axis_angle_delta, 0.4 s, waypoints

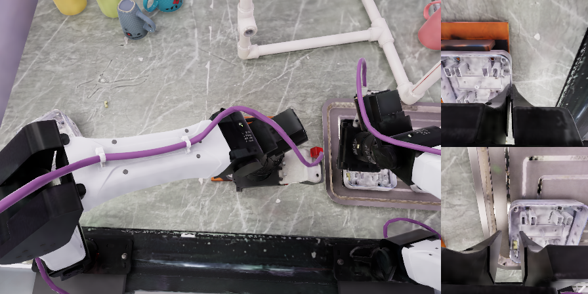R 213 -252 30, 39 -1 -92, -5 -100 -1, 30. L 162 -38 57, 3 -31 -95, -100 -3 -3, 2. Camera -2 7 706, 34 3 -94, 3 -100 -2

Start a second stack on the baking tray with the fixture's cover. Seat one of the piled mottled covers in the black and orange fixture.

right position: 0.0 0.1 4.1; rotation: 0.12 -0.37 0.92 0.5
left position: 0.5 0.4 -2.1; rotation: -0.95 -0.14 0.26 1.8; gripper: 0.0
